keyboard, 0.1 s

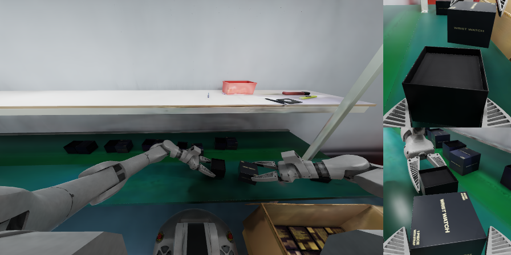R 357 516 405, -72 56 41, 49 0 87, 106. L 138 595 485, 86 50 -4, -4 0 -100, 97. Base. Camera 636, 0 50 87, 100 0 0

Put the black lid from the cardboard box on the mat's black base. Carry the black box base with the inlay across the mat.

R> a7 r6 w3 i1 x7 L> a4 r1 q1 x7
